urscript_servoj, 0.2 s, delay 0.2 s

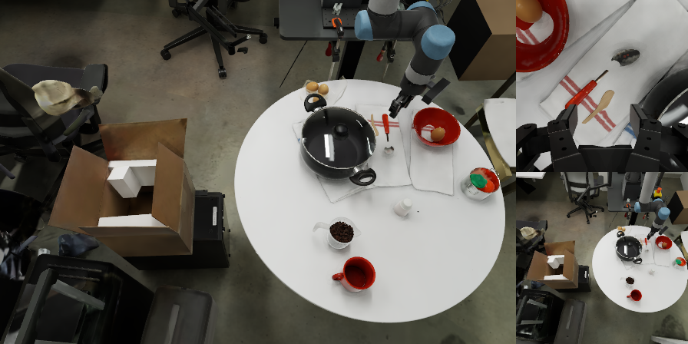R joints -178 -35 117 -171 -90 -41, 498 154 168, -1 0 -100, 69 -73 -1, 54. Camera 1234 -305 1106, -47 0 -88, 0 100 0
servoj([-3.1001, -0.6169, 2.0345, -2.9811, -1.5697, -0.7141])
rq_move(93)

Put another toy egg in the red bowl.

servoj([-3.4486, -0.6202, 2.3418, -3.2903, -1.5668, -1.3862])
rq_move(92)
